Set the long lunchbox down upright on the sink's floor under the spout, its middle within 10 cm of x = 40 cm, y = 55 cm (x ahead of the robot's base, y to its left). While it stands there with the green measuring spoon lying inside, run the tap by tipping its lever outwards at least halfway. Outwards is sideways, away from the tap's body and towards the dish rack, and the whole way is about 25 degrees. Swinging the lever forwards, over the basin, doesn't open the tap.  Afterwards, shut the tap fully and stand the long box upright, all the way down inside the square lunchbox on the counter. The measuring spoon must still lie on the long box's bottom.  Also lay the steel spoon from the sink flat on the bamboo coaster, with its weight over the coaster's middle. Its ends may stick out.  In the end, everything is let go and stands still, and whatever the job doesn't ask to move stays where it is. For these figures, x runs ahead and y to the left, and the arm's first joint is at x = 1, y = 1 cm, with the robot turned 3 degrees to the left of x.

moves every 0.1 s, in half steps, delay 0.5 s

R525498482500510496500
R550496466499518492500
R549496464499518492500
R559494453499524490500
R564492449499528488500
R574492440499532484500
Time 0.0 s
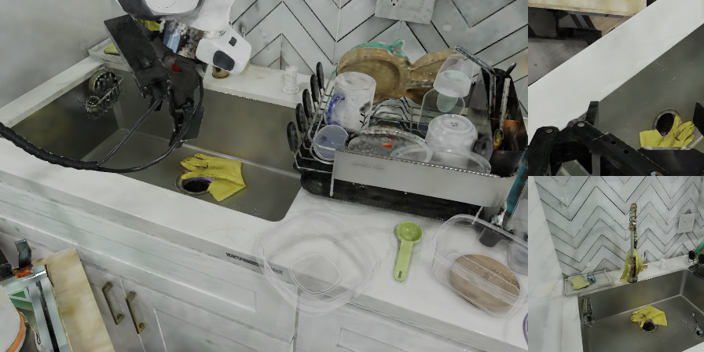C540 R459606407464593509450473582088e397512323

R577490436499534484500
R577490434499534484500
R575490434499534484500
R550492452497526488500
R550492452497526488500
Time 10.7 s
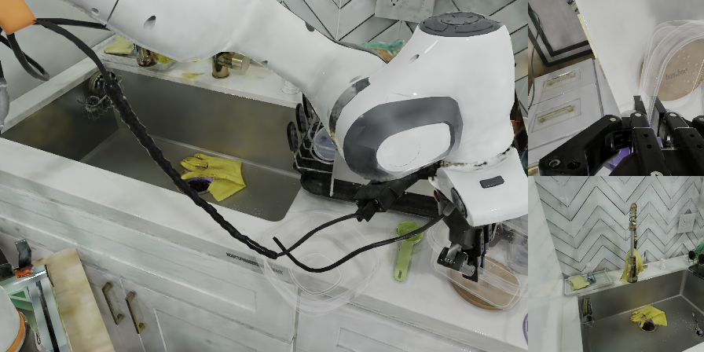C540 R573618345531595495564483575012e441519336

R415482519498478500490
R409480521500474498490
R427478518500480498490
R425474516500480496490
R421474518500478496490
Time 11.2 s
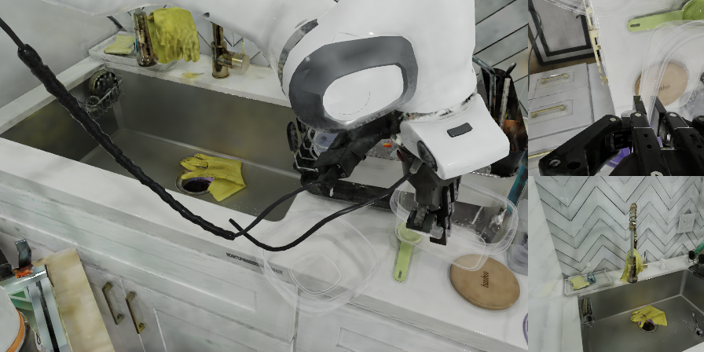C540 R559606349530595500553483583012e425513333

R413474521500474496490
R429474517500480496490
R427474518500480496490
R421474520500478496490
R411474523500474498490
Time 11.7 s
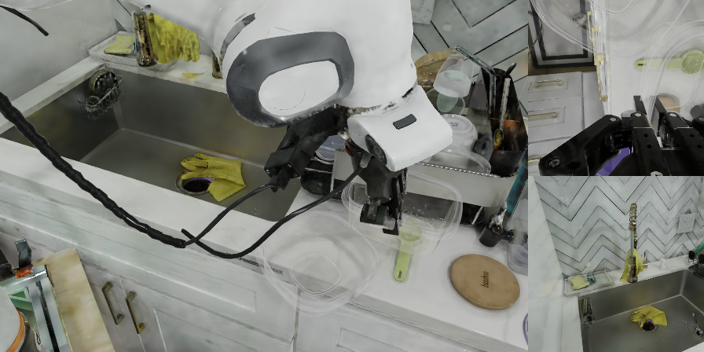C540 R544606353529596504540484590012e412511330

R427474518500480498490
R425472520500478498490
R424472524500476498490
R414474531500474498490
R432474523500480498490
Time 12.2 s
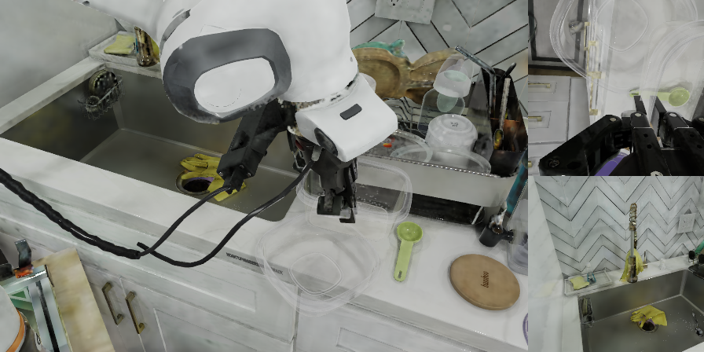C540 R530605357529595509526484595012e399511325

R430474527500478496490
R428476532500476496490
R421478540498474498490
R436478531498480498490
R438478535498480496490
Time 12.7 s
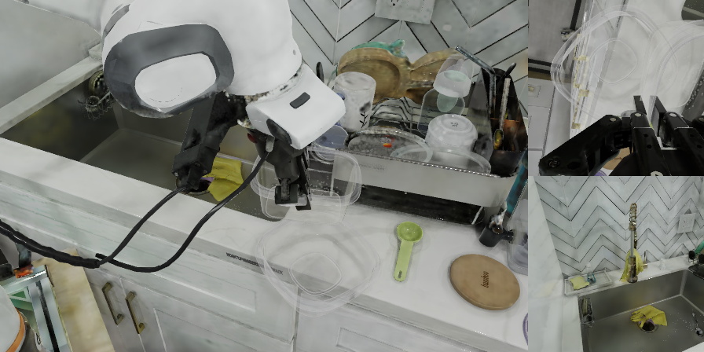C540 R513604363526595514509483598012e386514319

R439478541500478496490
R432480549500474496490
R445480538498480496490
R447482542498478496490
R448484548498476496490
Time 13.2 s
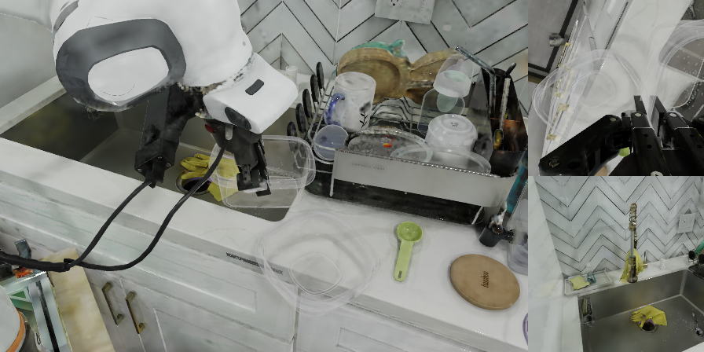C540 R501604370524595518495483598012e377518313

R442486559498474498490
R456484548498480498490
R458486551498480496490
R458488557500478496490
R453490568500476496490
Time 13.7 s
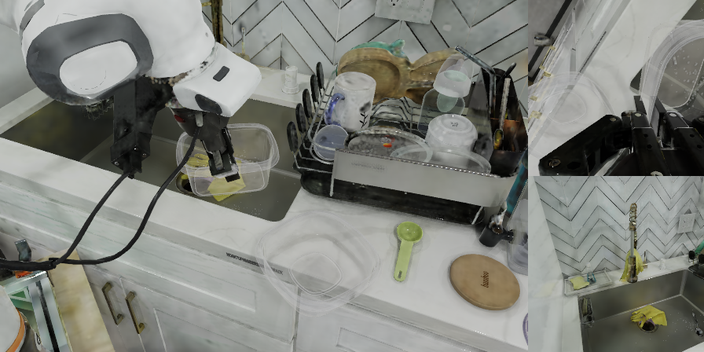C540 R489605379521595522480482596012e372522308

R466488555500480496490
R473490560500480494490
R475492568500480494490
R472496580500476494490
R483496569500482496490
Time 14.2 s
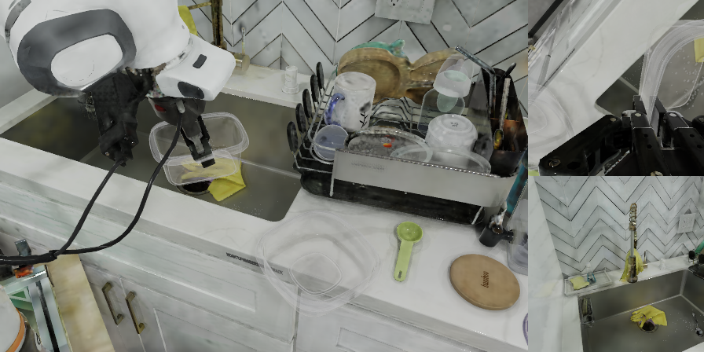C540 R479607390517595525464482592012e373523303

R484500575500480496490
R484500581500478496490
R479502592500476496490
R488496581500482496490
R489498585498480498490
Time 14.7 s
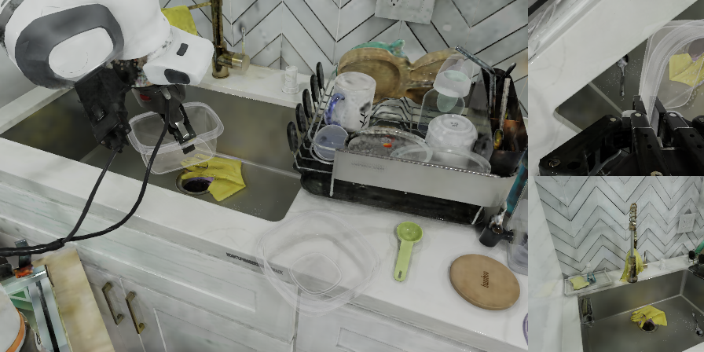C540 R469608401513595528451482585012e377522301

R489500591500478498490
R484504602500474498490
R491502589500480498490
R489508591500478498490
R489514597500476498490
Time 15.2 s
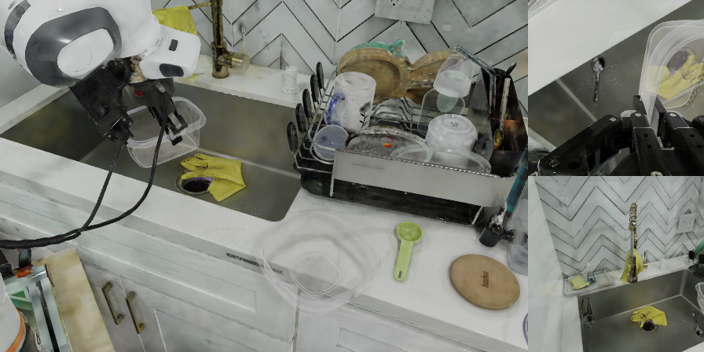C540 R462612412510595529439482577012e383519304

R484518606500474498490
R491514591500480498490
R491520595500478498490
R491526597500476498490
R488532605500474500490
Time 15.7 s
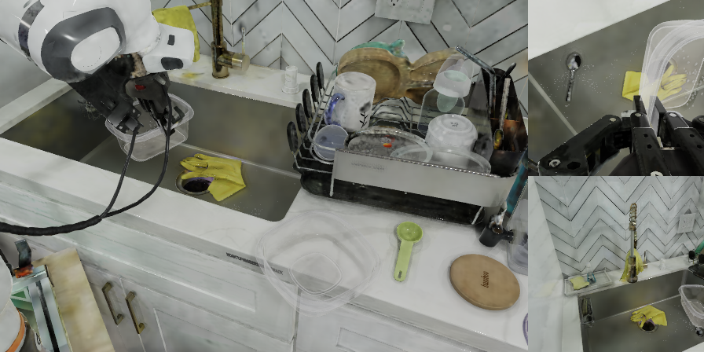C540 R456616424505595531428482567012e391515310

R493526593500480500490
R495532595500478500490
R497540596502476500490
R494546603502474500490
R499538590502480500490
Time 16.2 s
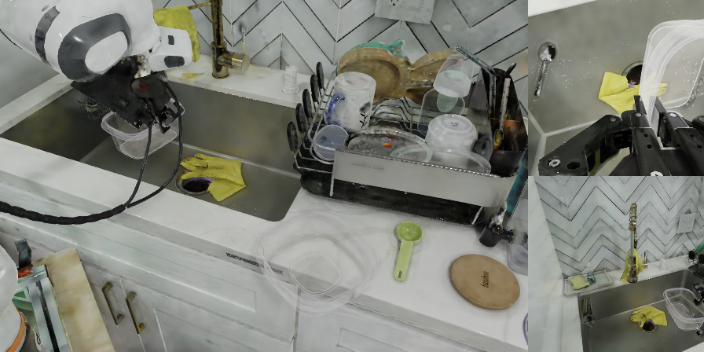C540 R451622435501595531418483555012e400512321

R499544592502480500490
R499550594502478500490
R496556601502474500490
R499546590502480500490
R497552591502482500490
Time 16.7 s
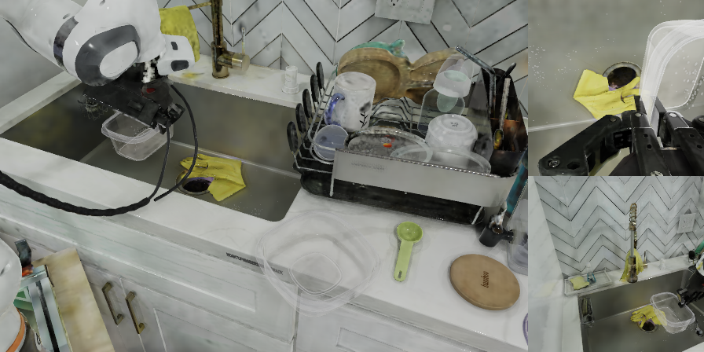C540 R447631446496595530411483542012e407511335

R497556592504482500490
R493564597504480500490
R497552587504484500490
R495558587504488500490
R493562589504490502490
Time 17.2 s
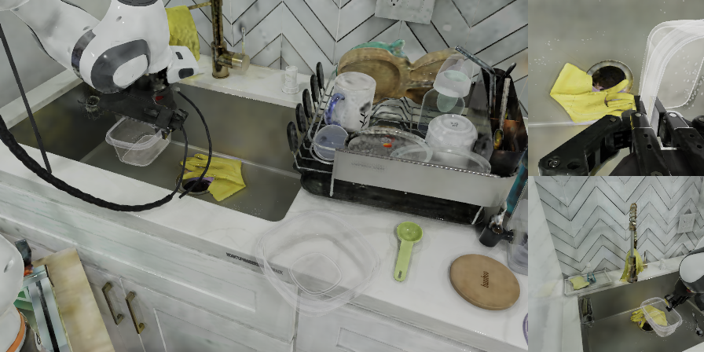C540 R444641456492596528406483530011e414514349

R489570593504490502490
R492558583504494502490
R494562581
R494558577
R494556575
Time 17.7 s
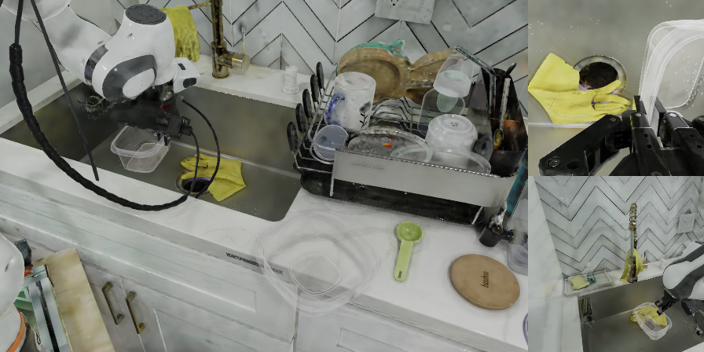C540 R442652465490596527403484520011e418519362

R493550571504498502490
R497536562
R498530558
R500524554
R500520552
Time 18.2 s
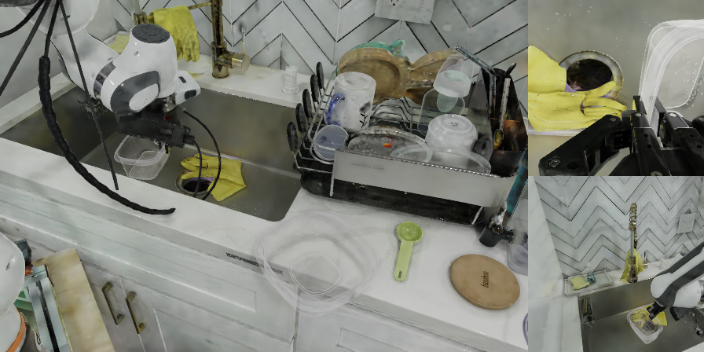C540 R439664472489596527403484516011e422525374

R500520550
R500518548
R500518546
R500518546
R501514544
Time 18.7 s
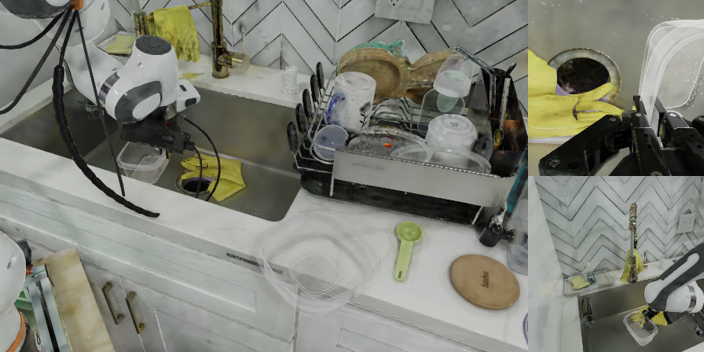C540 R438671477488596526403483515011e424530380

R501510542
R503506540
R503502538
R503500536
R503500536
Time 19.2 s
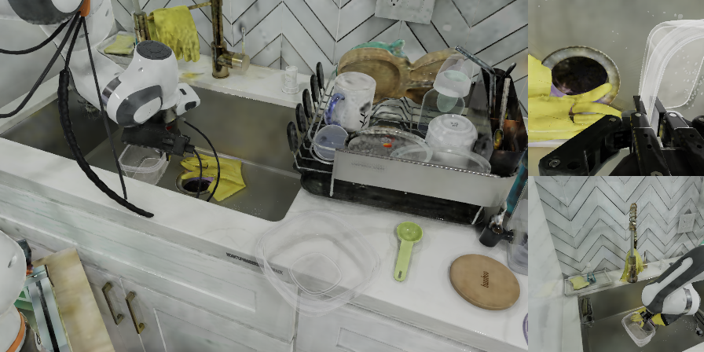C540 R437675479488596526403483515011e425533383

R503500534
R502502530
R504502520
R505502510
R504502504
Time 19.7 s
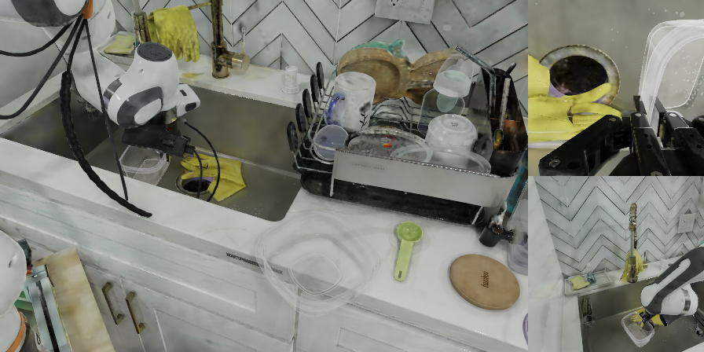C540 R437675480488596527403483515011e425534384

R502500498
R502498496
R502496496
R500498496
R500498496
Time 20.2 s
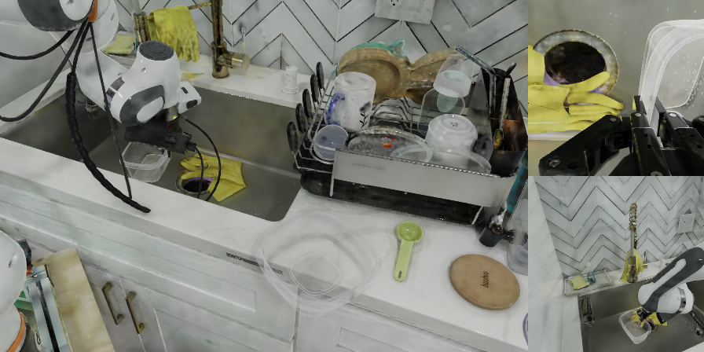C540 R437676484488595528403483515011e425536386

R498498496
R498498496
R500498496
R500498496
R500514496
